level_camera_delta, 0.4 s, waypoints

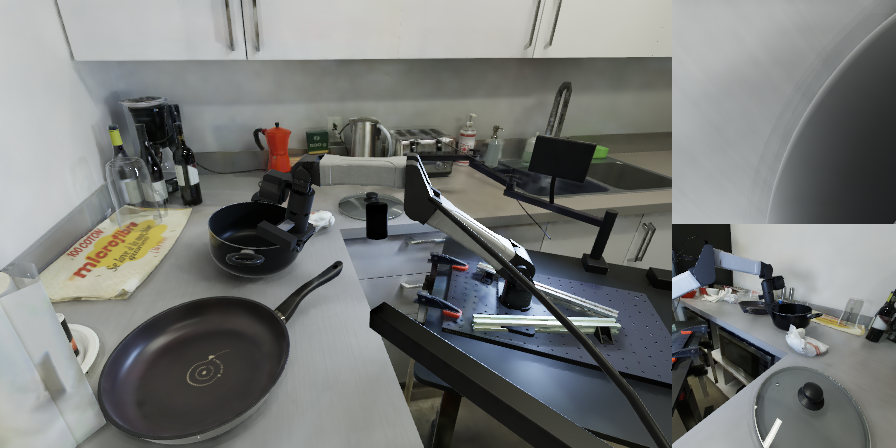R -101 484 828, -23 97 11, -87 -26 42, 13. Camera 543, 0 45 89, 100 0 0

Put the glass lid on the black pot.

R501500500500500499535
